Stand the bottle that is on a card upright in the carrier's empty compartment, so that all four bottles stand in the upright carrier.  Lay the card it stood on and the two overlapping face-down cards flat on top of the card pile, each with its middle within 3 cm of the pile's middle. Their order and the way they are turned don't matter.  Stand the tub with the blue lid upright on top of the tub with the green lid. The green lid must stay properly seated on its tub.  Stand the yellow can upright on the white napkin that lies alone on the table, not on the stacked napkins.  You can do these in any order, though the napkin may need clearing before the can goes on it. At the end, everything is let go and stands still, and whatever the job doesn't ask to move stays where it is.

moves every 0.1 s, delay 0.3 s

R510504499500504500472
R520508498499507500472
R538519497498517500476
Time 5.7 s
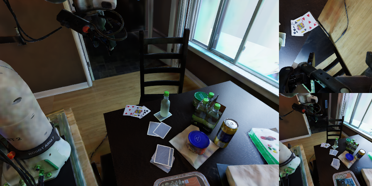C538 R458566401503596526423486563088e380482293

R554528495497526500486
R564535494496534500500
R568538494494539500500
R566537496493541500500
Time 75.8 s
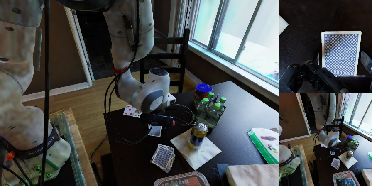C538 R513662370500600500402500522074e469499337

R498499500500500500460
R498499500500500500460
R495502500500500501460
R496502500500500501460
R496502500500500501460
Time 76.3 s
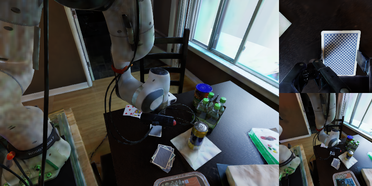C538 R514661370500600500402500521060e469499337

R496502500500500501460
R496502500
R496502500
R496502500
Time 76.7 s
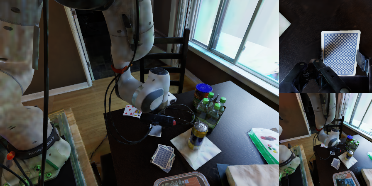C538 R514661370500600500402500521059e468499337

R497502500
R497493500
R497484500
R498466496500505500490
R502449491499510500490
R507441475498517499490
R509439461498521499490
R509453441498527499490
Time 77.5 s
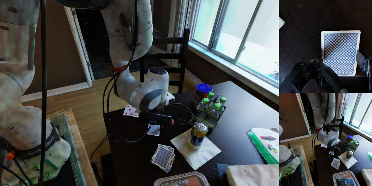C538 R512659371499600501403499523059e467497335

R509468427498532500490
R508486422498533500490
R509499423499534500490
R510509437499529499490
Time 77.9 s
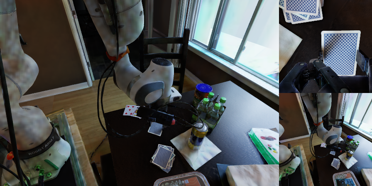C538 R514646360499600501409499542059e459488329

R512516450500525498490
R513522471500518497490
R513527486501514498490
R514525496501509498490
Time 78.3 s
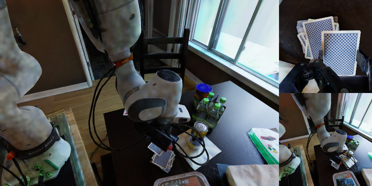C538 R515647337498600499425499566059e457487322

R516521500500506497490
R519512500500505497490
R519506500499504497490
R519501500499504497490
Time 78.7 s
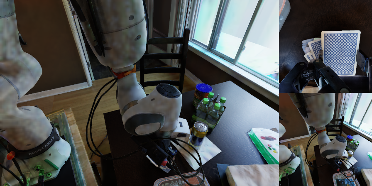C538 R513654331497600500432498573059e462491320

R519498499499504497490
R518498499499504497490
R517498499499504497490
R514498499499503497490
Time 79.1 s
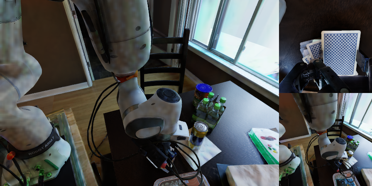C538 R513657332497600501433497574059e465493320

R509500500
R504501501
hold
hold
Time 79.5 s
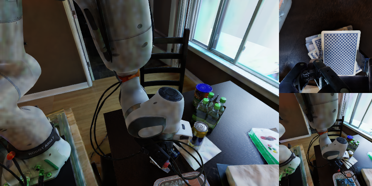C538 R517656331500600500435500576059e465493321

hold
hold
hold
hold
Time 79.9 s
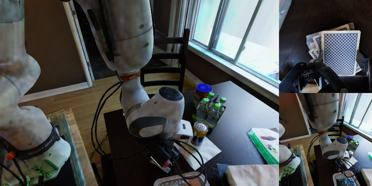C538 R518657332500600500435500576059e465494322

R500499500500500500529
R500498500500500500529
R500490500500500500529
R500481500500500500520
R499466500500500501511
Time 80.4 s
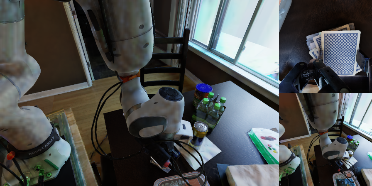C538 R518657331500600500435500576063e465494322

R498451500
R494446499
R490445497
R487454495499498502500
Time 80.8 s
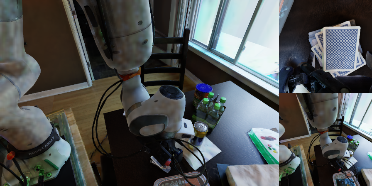C538 R520654332501600500436501577088e463492322

R485464495499497502500
R484477495499497503500
R485486496500498503500
R486491496500498503500
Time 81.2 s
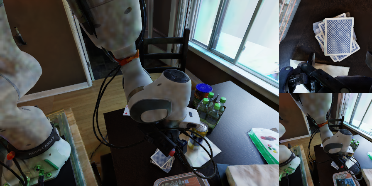C538 R522641332502600500437501577088e454485322

R487493496500498503500
R488493496500498503500
R489493496500498503500
R492492497
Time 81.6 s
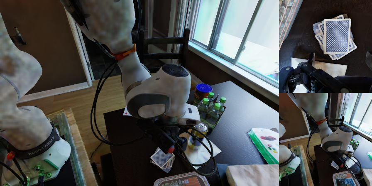C538 R521638332502600500436501577088e451482322

R494494497
R497496499
R498499500
hold
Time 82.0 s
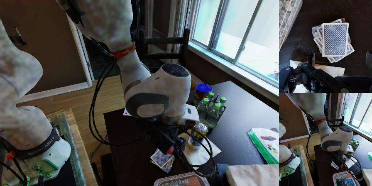C538 R518637331500600500435500576088e449482321

hold
R502501500
R502501500
R502501500
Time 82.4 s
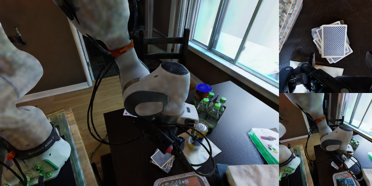C538 R518636331499600500435500576088e448481321

R502501500
R502501500
R502501500
R502501500
R502501500
R502501500
R502501500
R502501500
R502501500
R501502500
R501502500
R500502500
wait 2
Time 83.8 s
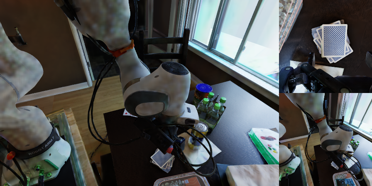C538 R518636331499600500435500576088e448481321

done
